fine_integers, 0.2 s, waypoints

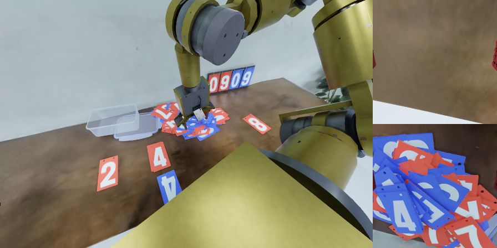R 308 -263 177, 12 -22 -97, 18 96 -20, 83. L 439 437 105, 0 0 -100, 0 -100 0, 83. Base. Head -35 48. Camera 51 -34 557, 54 -38 -75, -59 -81 -1
30842,-26297,17748,2492,29748,-3244,8300,43872,43740,10495,-31398,78,9,8300,0,0,0,-6104,8344

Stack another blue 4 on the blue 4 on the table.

32507,-29968,20248,2378,29433,-3944,8299,43854,43708,10510,-31417,-33,-73,8300,-8,-19,-5,-6075,8334
